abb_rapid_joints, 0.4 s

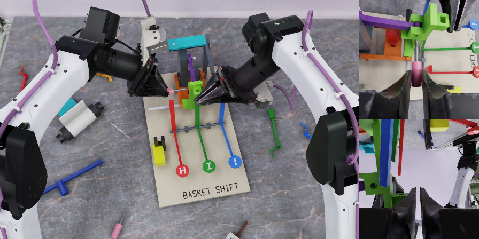R joints 17 132 120 -82 -44 91, 378 -38 166, -26 66 -71, -96 -27 9, 5. L joints -17 119 100 -41 56 39, 415 50 161, 3 -87 -49, -95 -17 25, 14. Camera 5 6 868, 42 1 -91, 0 -100 -1
T_ROB_R: MoveAbsJ [16.6,132.4,119.9,-82.0,-44.5,91.3], vmax, fine, tool0;
T_ROB_R: g_MoveTo 5.2;
T_ROB_L: MoveAbsJ [-16.5,119.2,99.6,-40.7,55.7,39.3], vmax, fine, tool0;
T_ROB_L: g_MoveTo 13.5;

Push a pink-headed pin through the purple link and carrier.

T_ROB_R: MoveAbsJ [16.6,131.9,119.6,-82.1,-44.2,91.4], vmax, fine, tool0;
T_ROB_R: g_MoveTo 5.1;
T_ROB_L: g_MoveTo 0.0;
